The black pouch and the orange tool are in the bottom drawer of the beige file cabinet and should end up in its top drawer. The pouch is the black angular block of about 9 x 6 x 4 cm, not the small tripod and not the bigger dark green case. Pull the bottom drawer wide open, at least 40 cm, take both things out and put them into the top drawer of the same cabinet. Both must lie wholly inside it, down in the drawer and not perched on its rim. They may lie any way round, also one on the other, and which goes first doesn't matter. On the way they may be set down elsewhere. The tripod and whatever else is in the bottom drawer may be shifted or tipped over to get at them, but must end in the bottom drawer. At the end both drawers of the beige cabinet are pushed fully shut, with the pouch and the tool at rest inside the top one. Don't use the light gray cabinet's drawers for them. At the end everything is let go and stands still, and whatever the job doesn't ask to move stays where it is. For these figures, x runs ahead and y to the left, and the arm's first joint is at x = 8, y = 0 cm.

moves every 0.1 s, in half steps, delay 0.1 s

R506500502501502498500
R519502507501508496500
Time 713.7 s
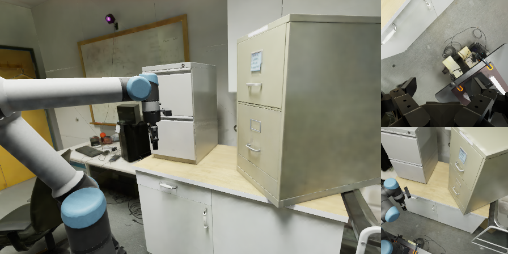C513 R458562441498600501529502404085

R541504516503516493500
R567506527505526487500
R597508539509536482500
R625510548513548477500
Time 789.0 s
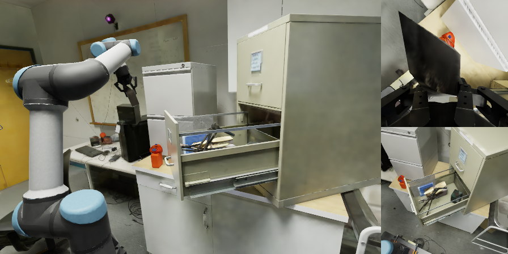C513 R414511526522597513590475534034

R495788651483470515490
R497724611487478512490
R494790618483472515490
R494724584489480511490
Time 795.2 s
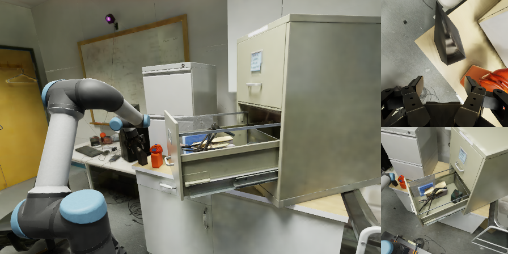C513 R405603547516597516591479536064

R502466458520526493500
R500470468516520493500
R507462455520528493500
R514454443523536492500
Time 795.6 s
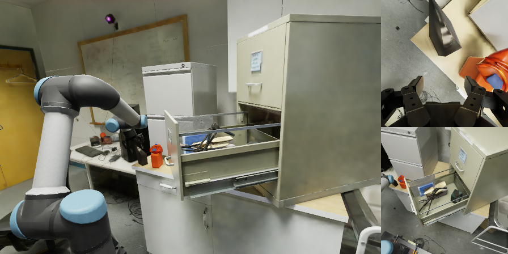C513 R406600542521596521593474525064

R527440427530544490495
R539430414532552491495
R551420404533554492488
R562414398535556493488
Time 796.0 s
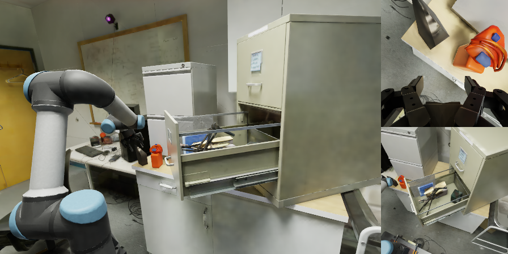C513 R409595534528592526595469506062

R573408393535558493484
R583402389536558495486
R591398386536558495484
R598394384536558497485
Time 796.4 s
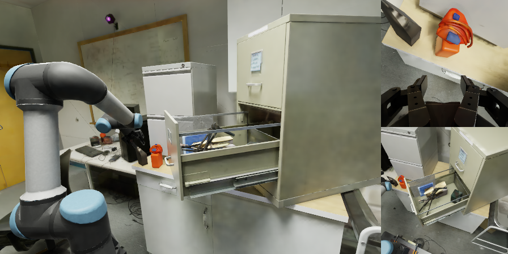C513 R417585522538587530592467479049

R577418410527544498484
R580416409529544499485
R583414406529546499490
R591404396531550497485
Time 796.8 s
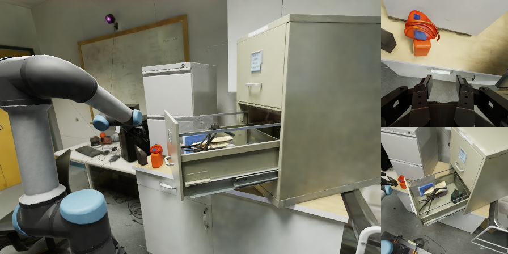C513 R428574510545583532585471456035

R598396389533554498491
R576418412527542498486
R578418408529542499486
R579416405529544497491
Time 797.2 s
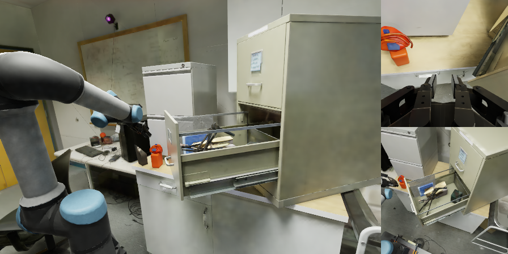C513 R439563498552579532574477437024

R582412397531548497486
R588406389536552497491
R584406387536554497485
R580408386536556495485
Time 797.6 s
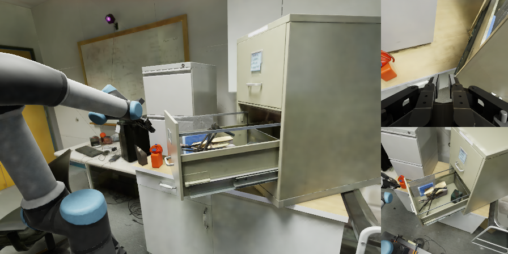C513 R448553487559574531560485422013

R568420396535552494490
R555430406533546494491
R536450431523534496500
R523468453516522498500
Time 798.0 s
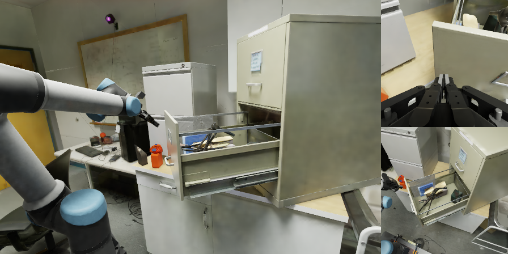C513 R457543475567569527542496409001

R511480472509512499500
R506490485504506500500
R501494492
R500496494
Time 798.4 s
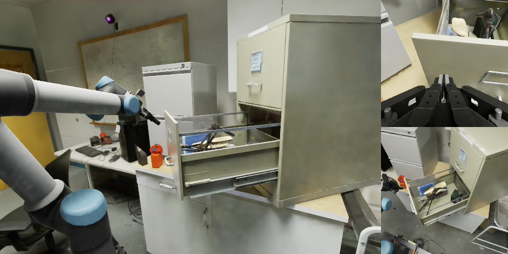C513 R459541471569567526535500406001

R500496496
hold
hold
hold
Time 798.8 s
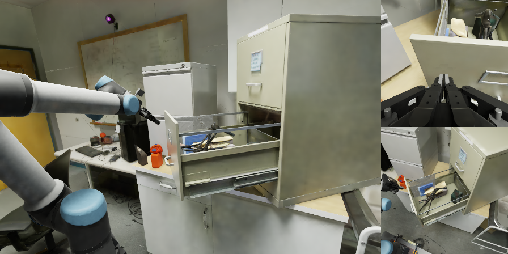C513 R459540470569567526535500406001

R507502503
R515502506
R523502507501500498499
R529502509
R530502510
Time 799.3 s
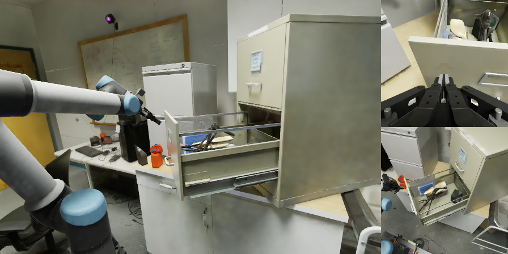C513 R461540470570567526534500406001

R532502511
R532502513
R532502513501500498499
R533500513
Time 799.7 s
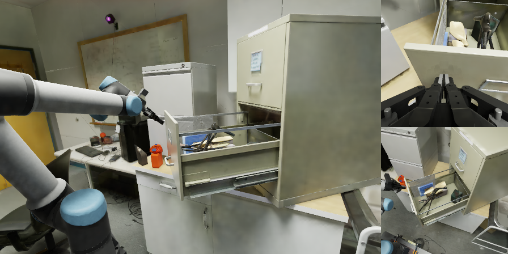C513 R464540471570566526534500406001

R533500513
R533498513
R526498510
R528498511501498498499
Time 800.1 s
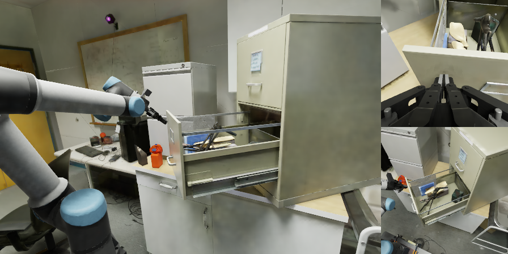C513 R468540472571566526534500406001

R528498511
R530498512
R532498513
R533498513501500496499
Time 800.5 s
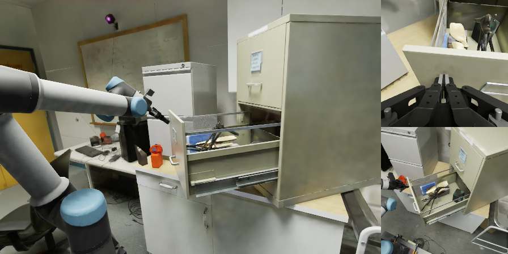C513 R471540473571565526535500406001

R535498514
R535498514
R535498514
R535498514
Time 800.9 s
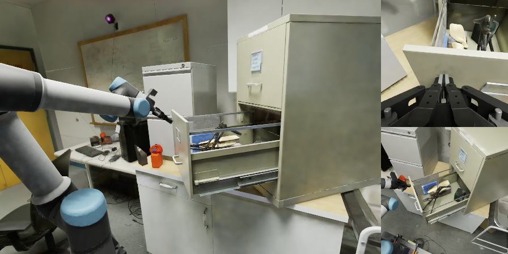C513 R475540474572565526534500406001

R535498514
R535498514
R528498511
R528498511501498498499
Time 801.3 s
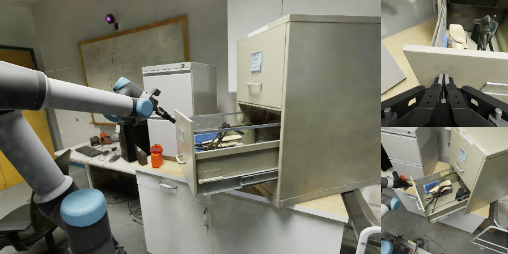C513 R479540475572564526534500406001

R528498511
R532498513
R533498513501500496499
R535498514
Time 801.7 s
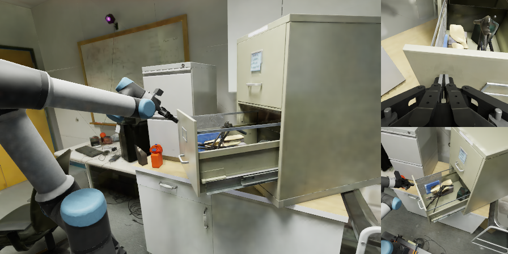C513 R482540475572564527535500406001

R535498514
R535498514
R535498514
R535498514
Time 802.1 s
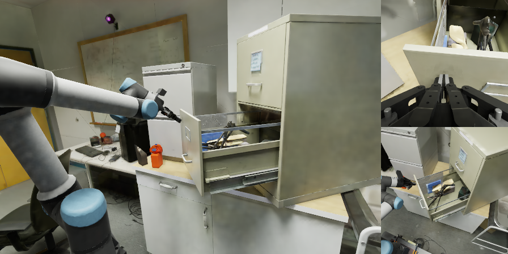C513 R486540476573563526534500406001

R535496514
R535496514503498499499
R527496513
R527496513
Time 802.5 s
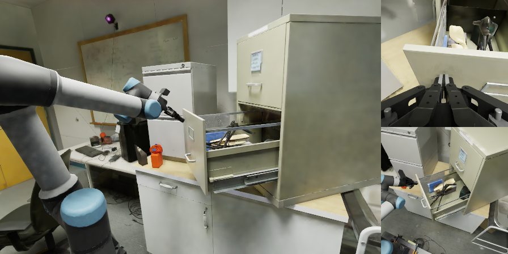C513 R489540477573563526534500406001

R527496513
R532496513501500496499
R533496513
R535496514
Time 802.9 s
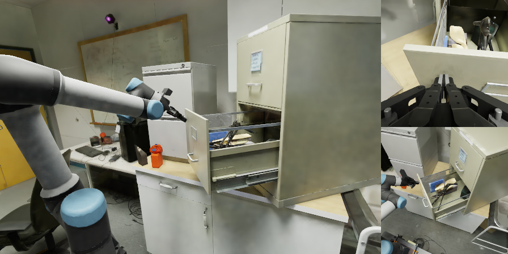C513 R492540478573562527535500406001

R535496514
R535496514
R535496514
R535496514503498497499
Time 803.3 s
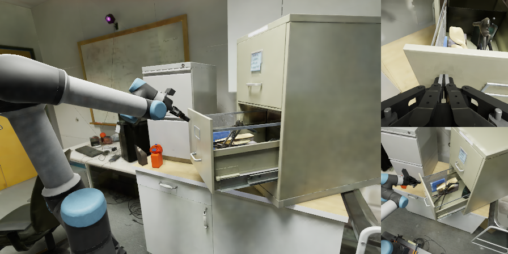C513 R496540479574562527534500406001

R535496514
R535496514
R530496512
R530496512
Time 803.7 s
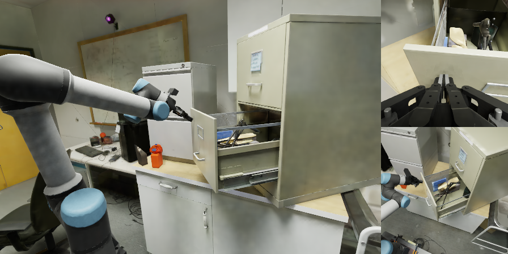C513 R500540480574561527535500406001

R530496512
R532496513
R533496513501500496499
R535496514
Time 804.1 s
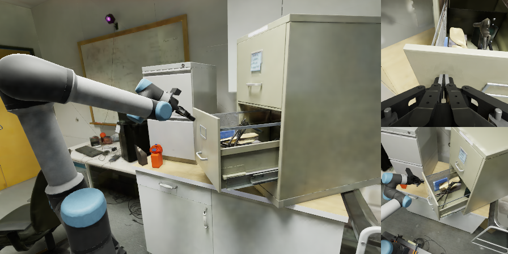C513 R503540481574561528535500406001

R535496514
R535496514
R535496514
R537496515
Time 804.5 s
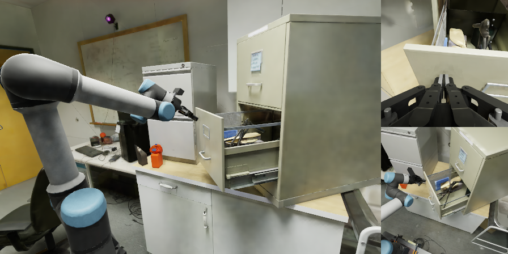C513 R507540482575560527534500406001

R537496515
R537496515501500496499
R529496514
R529496514
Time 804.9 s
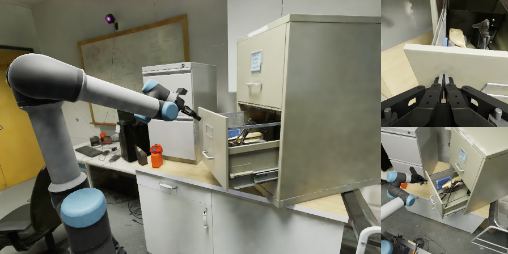C513 R511540483575560527534500406001

R530496512
R532496513
R533496513
R535496514503498497499
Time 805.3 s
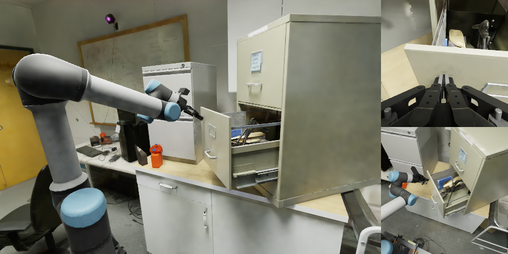C513 R514540484576559527534500406001

R535496514
R535496514
R535496514
R535496514
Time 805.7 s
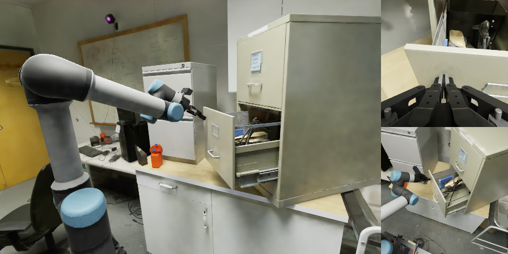C513 R518540485576558528534500406001

R535496514
R537496515
R530496512
R530496512501500496499
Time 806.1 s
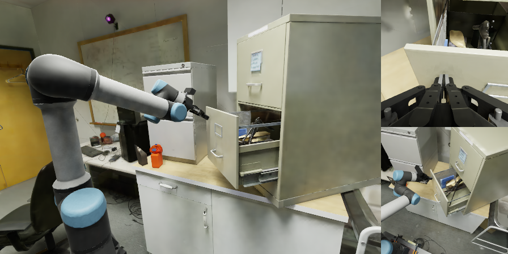C513 R521540486576558528534500406001

R530496512
R532496513
R533496513
R535496514
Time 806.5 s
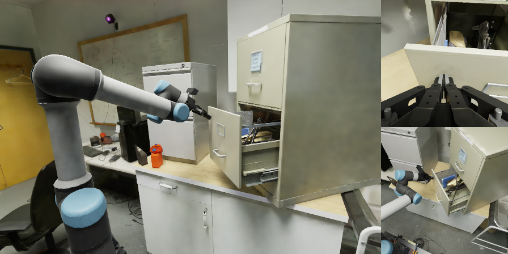C513 R524540486577557528534500406001

R535496514
R537496515501498496499
R537496515
R537496515
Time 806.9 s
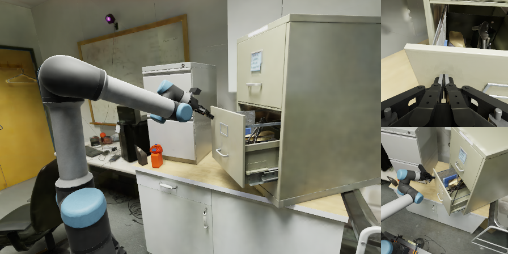C513 R528541487577557528534500406001

R535496514
R535496514
R530496512
R530496512503500497499
